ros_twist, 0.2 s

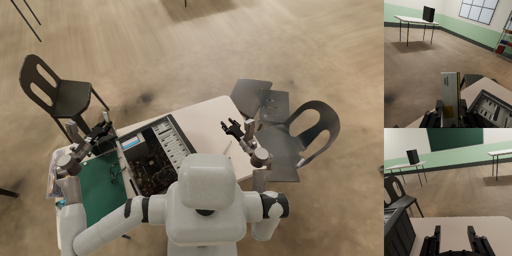R 469 -150 252, 86 50 -9, 48 -86 -16, 44. L 442 458 324, 89 -45 -10, -41 -87 26, 30. Camera -161 30 1217, 53 0 -85, -3 -100 -2

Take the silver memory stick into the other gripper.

right_twist: {linear: {x: 0.002, y: 0.065, z: 0.041}, angular: {x: 0.12, y: -0.21, z: 0.05}}
right_gripper: {position: 0.040}
left_twist: {linear: {x: 0.015, y: -0.146, z: 0.039}, angular: {x: -0.14, y: -0.29, z: -0.13}}
left_gripper: {position: 0.017}
